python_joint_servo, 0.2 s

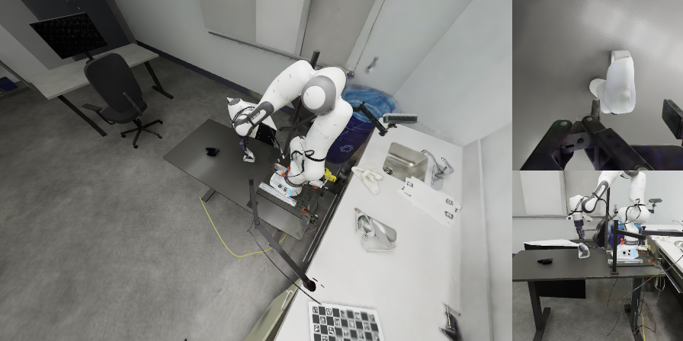R joints -135 -9 -51 -147 -15 133 -14, -44 -403 167, -5 14 -99, 94 34 0, 66. Camera 525 22 976, -45 -27 -85, -53 85 1
arm.servo_j([-2.353, -0.160, -0.882, -2.565, -0.255, 2.314, -0.239])
arm.gripper.move(0.066)

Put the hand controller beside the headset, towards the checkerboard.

arm.servo_j([-2.334, -0.043, -0.909, -2.608, -0.160, 2.452, -0.309])
arm.gripper.move(0.067)
